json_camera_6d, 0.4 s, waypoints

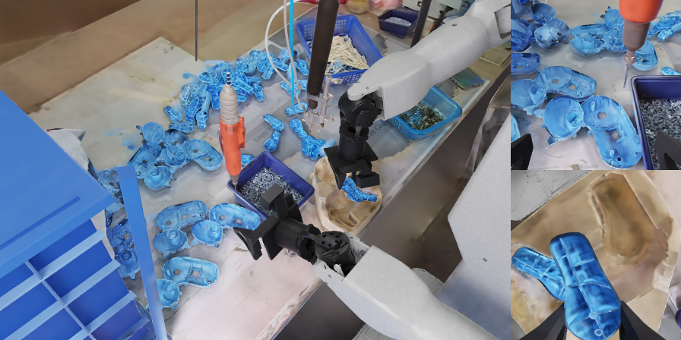R 215 29 1061, 4 75 66, -97 19 -16, 36. L -5 97 935, -69 -25 68, 67 -57 47, 89. Camera 927, 0 -63 -78
{"right": {"position": [0.215, 0.029, 1.061], "rotation": [0.239, 0.637, -0.733, -0.970, 0.185, -0.156], "gripper": 0.036}, "left": {"position": [-0.005, 0.097, 0.935], "rotation": [-0.274, -0.783, -0.558, 0.673, -0.571, 0.471], "gripper": 0.089}}

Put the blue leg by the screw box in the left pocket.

{"right": {"position": [0.200, 0.078, 1.037], "rotation": [0.297, 0.634, -0.714, -0.954, 0.232, -0.190], "gripper": 0.026}, "left": {"position": [-0.004, 0.099, 0.936], "rotation": [-0.273, -0.784, -0.558, 0.673, -0.570, 0.472], "gripper": 0.089}}
